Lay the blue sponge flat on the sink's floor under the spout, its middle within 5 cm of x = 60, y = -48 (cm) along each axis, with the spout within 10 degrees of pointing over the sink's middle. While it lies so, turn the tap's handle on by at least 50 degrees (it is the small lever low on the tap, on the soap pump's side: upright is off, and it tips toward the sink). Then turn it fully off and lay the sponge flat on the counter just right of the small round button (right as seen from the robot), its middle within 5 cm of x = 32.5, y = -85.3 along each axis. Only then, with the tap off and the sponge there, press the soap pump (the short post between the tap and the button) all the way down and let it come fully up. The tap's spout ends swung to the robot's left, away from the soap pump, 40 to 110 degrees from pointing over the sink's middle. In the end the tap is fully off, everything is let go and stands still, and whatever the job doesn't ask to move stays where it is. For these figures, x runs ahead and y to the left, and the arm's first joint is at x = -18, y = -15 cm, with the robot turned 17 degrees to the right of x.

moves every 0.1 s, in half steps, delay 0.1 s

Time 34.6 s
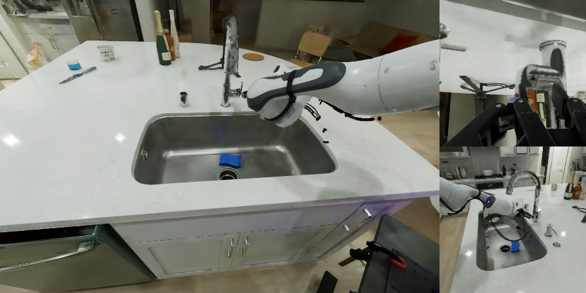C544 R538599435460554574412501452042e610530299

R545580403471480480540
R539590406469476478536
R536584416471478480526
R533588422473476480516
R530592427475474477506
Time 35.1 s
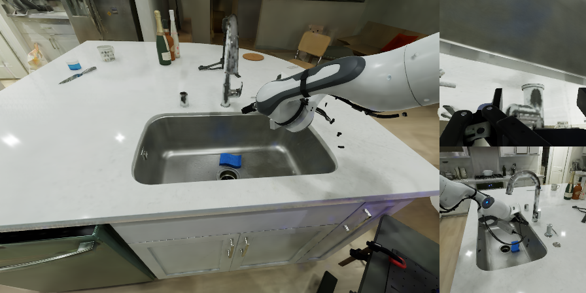C544 R540611422458568560419503441089e614523297

R527590434477476479500
R520596439479476479500
R514600445483474478500
R511604450485474480500
R507612461489472479500
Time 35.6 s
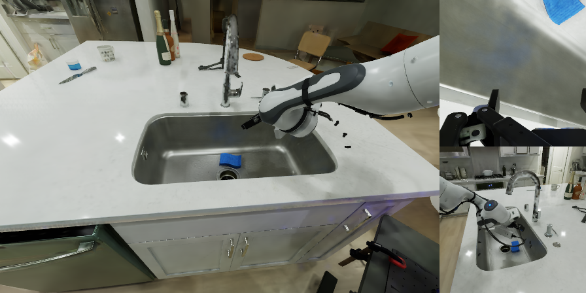C544 R539624413458578546431505428088e614523298

R501618467491472479500
R496620474493472479500
R489620481493472481500
R484620488495472482500
R483618492495472482500
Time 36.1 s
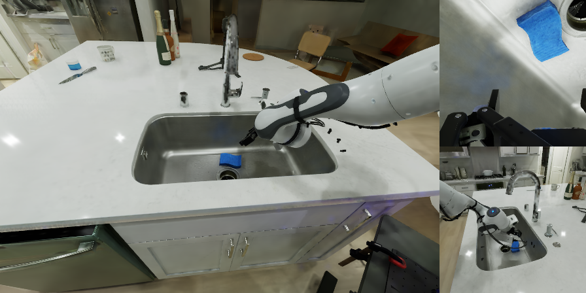C544 R536642406460584536447511416088e612530301

R483614494496472484500
R486606498496476486500
R490592499498480488500
R492580501496484488500
R496568501497486490500
